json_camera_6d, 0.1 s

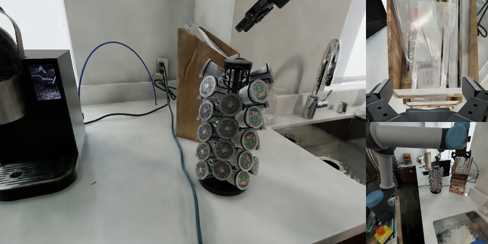R 187 -294 667, -63 52 58, 45 -35 82, 85. Camera 411, 3 -91 -42
{"arm": {"position": [0.187, -0.294, 0.667], "rotation": [-0.633, -0.774, 0.016, 0.454, -0.355, 0.817], "gripper": 0.085}}

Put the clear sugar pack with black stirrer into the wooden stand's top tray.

{"arm": {"position": [0.189, -0.299, 0.664], "rotation": [-0.631, -0.776, 0.011, 0.455, -0.359, 0.815], "gripper": 0.085}}
